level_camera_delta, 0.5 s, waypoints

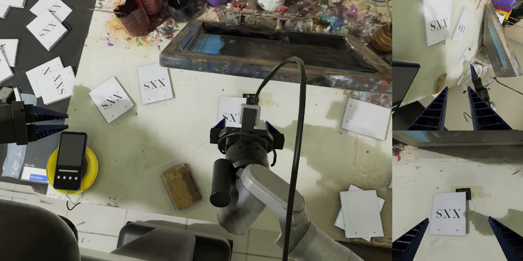R 66 791 182, 6 70 71, 100 2 -10, 103. L -371 725 177, 84 49 21, 35 -80 49, 36. Camera 875, -7 98 20, 100 7 0

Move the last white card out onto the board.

R476536525498504498501 L414488562499487501499
